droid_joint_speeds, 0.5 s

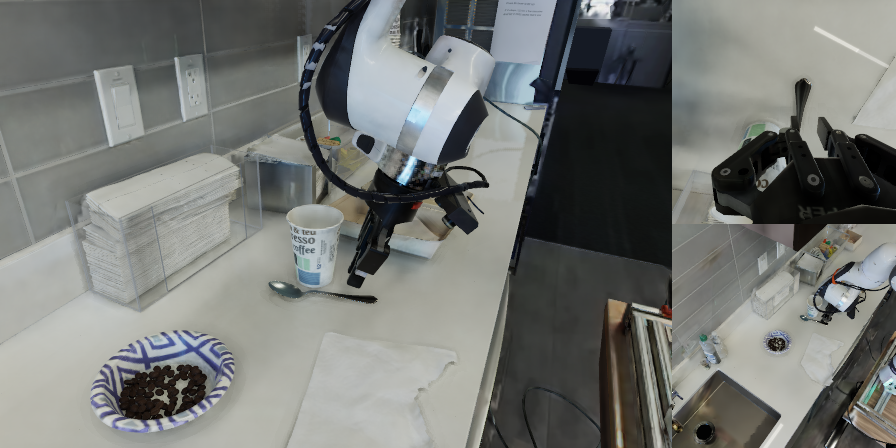R joints 12 15 -17 -145 82 166 -107, 462 -77 51, 31 14 -94, -39 92 1, 28. Camera 237 459 435, 39 -80 -46, -89 -45 2

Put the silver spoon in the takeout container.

[-0.01, 0.19, 0.03, 0.13, 0.25, -0.03, -0.21, 0.68]
